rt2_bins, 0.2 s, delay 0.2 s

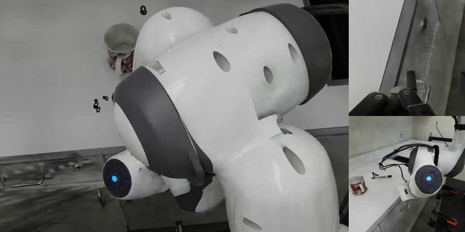R 360 -3 29, 30 -59 -75, -95 -12 -29, 44. Camera -46 164 1058, 46 -10 -88, -22 -98 0

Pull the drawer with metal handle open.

0 128 128 128 128 128 128 131
